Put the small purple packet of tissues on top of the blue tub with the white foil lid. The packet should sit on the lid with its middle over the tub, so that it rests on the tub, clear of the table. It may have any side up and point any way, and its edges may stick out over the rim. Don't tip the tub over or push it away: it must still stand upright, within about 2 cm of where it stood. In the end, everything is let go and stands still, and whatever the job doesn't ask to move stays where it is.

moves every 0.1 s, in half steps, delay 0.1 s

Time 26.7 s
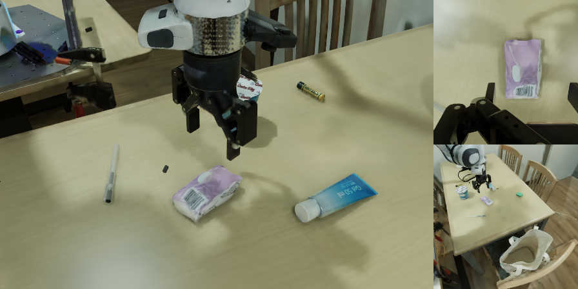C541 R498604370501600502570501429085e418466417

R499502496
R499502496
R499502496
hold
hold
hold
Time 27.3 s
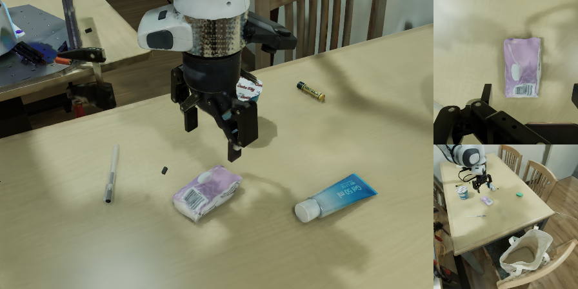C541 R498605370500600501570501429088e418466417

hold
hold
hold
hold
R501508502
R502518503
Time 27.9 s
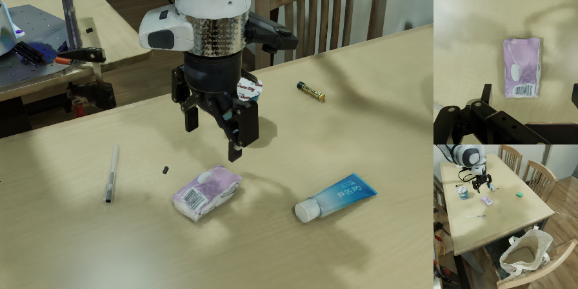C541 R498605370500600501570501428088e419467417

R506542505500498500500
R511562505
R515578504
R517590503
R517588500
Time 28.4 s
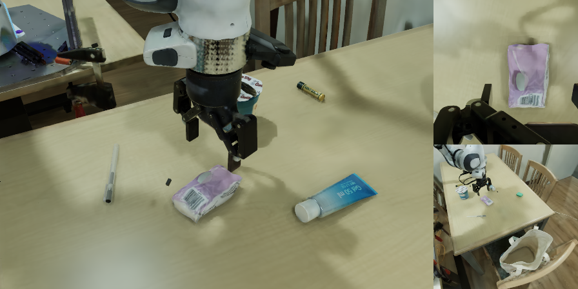C541 R498614372499600502570503429088e422471415

R516584498495498496500
R515568494495498496500
R514556492495496496500
R511536492495496496500
R510522490495498496500
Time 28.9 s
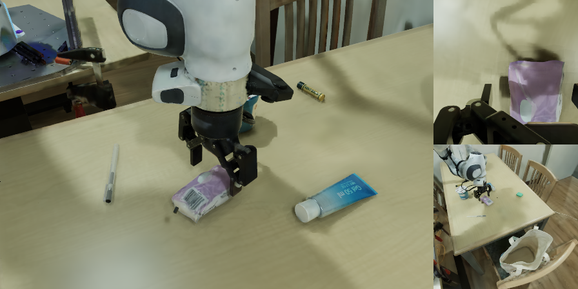C541 R499627373499600503570503429088e428479413

R509510491
R507504493
R505500494
R505500494
R504502495
R504502495
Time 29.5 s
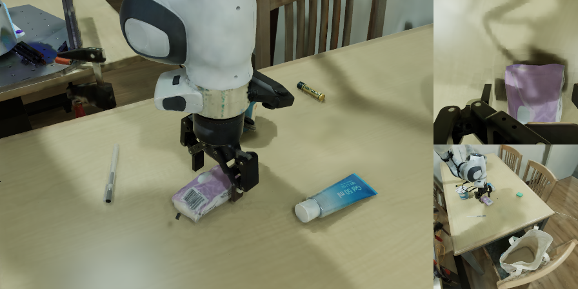C541 R500628372500600502570502428088e429480412

R502502496497496500460
R499502498497498500460
R500500500500498500460
R500500500500500500460
R498500501500500500460
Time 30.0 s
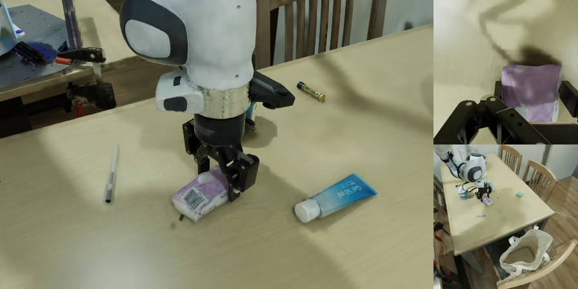C541 R500629372500600501571500429062e429481412

R498500501500500500460
R498500501500500500460
R498500501500500500460
R498500501500500500460
hold
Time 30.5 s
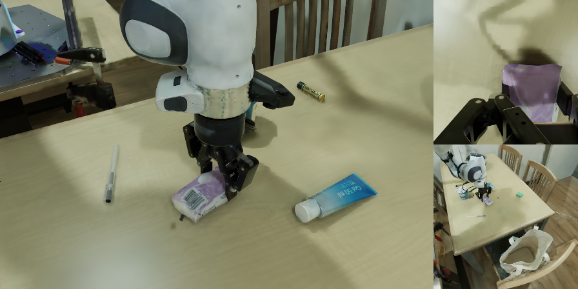C541 R500629372500600500571500429053e428479413

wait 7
R498486501
R500472503
R502440513
R503408525
R508382556
R507368583
R508374612
R507386627
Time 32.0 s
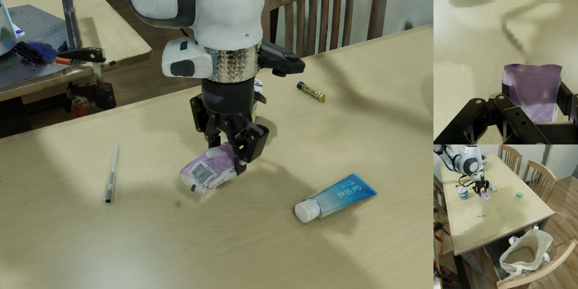C541 R505613379502600499571498430053e425471419

R508406639
R509422643505502504490
R509444641505502504490
R511458637505502504490
R510476625505502504490
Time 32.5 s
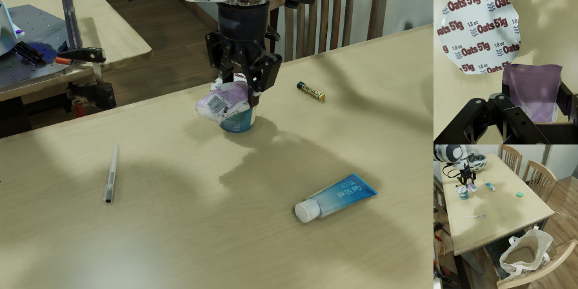C541 R510601404501600499572498430053e422462430

R511490615
R507508593
R506520574
R505528548
R508532529
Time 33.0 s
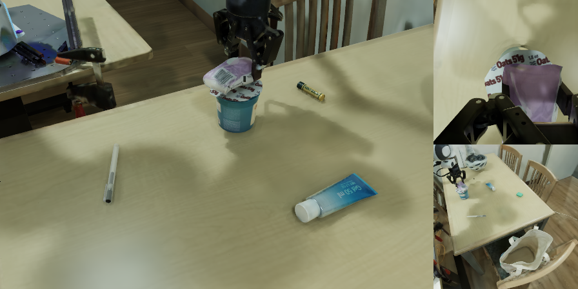C541 R512603421500600500571500430053e424462436

R506528513
R508520504
R508508501
R510500500
R509496499
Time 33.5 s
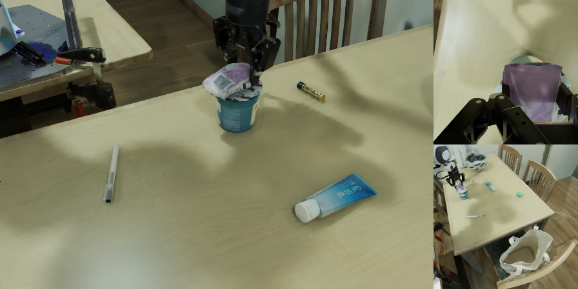C541 R511607423499600501571501430053e426463436

R509496499
R509496499
R509496499
R509496499
R507498500
R504500499
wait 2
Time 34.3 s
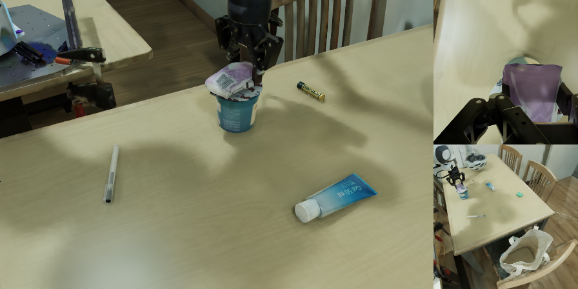C541 R513607423500600500571500430053e426464436

hold
hold
hold
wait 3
R498498501500500500536
R498498501500500500536
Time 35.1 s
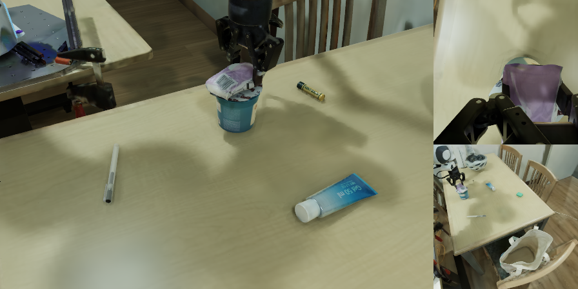C541 R513607423500600500571500430053e426464436

R498498501500500500536
R498498501500500500528
R498498501500500500520
R498498501500500500511
hold
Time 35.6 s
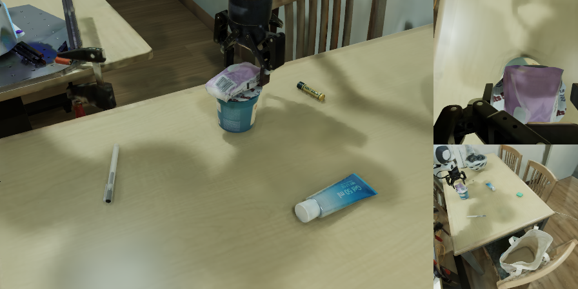C541 R513607423500600500571500430089e426464437

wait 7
R497476500
R497456500
R496416498
R492384496
R488374494
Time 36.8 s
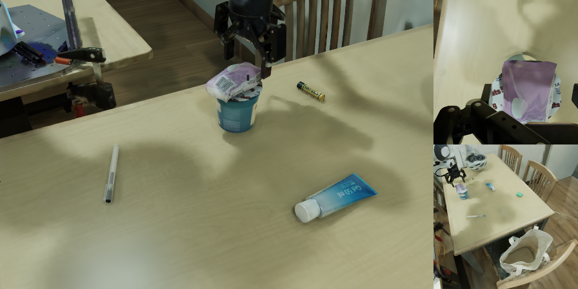C541 R513599422499600500570500429089e422460438

R483376493
R478410493
R478444493
R479478495
R483498497
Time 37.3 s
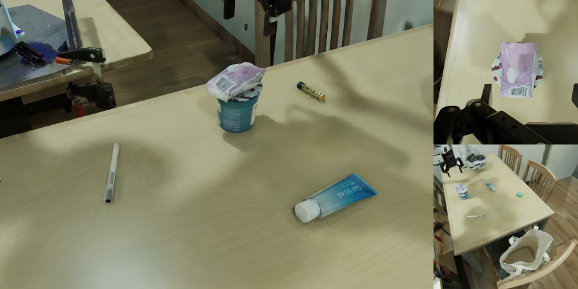C541 R512581421500600499570500429089e413453441

R486506498
R489506498
R493504497
hold
hold
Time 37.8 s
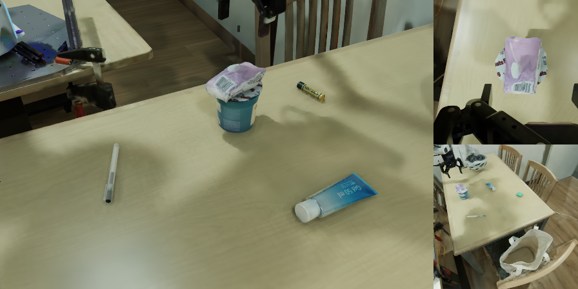C541 R510582420499600500571501430089e412453441

R504498502
R504498502
hold
hold
hold
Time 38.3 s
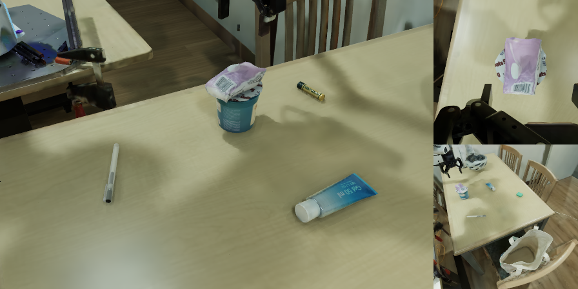C541 R510582421500600500571500430089e412453441

hold
hold
hold
hold
hold
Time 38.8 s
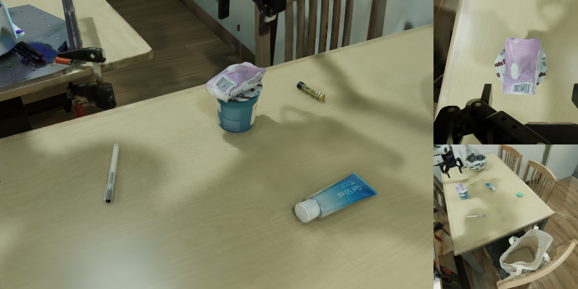C541 R510582421500600500571500430089e412453441

hold
hold
hold
hold
hold
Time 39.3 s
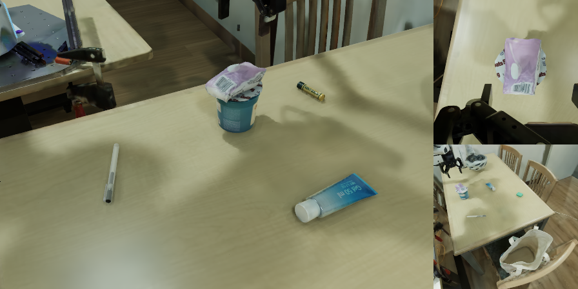C541 R510582421500600500571500430089e412453441

hold
hold
hold
hold
hold
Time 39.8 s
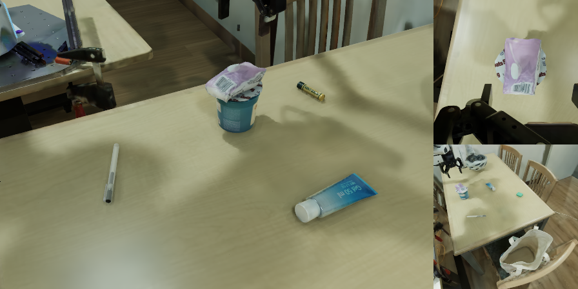C541 R510582421500600500571500430089e412453441

done
